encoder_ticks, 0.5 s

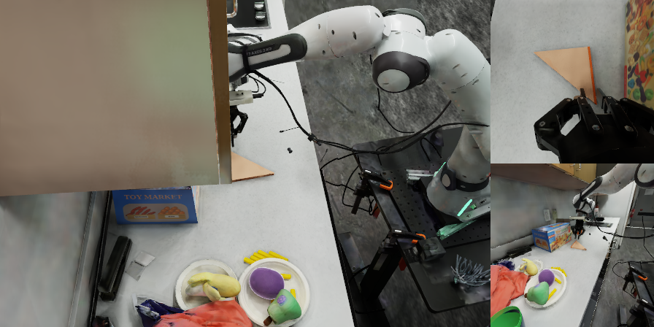R joints -23 46 -10 -73 31 104 52, 647 -262 50, 3 44 -90, 100 -8 0, 27. Camera 793 631 1064, -14 -61 -78, -98 21 1
1781,2576,1937,1214,2403,3231,2639,27

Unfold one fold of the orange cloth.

1784,2611,1946,1239,2391,3233,2599,27
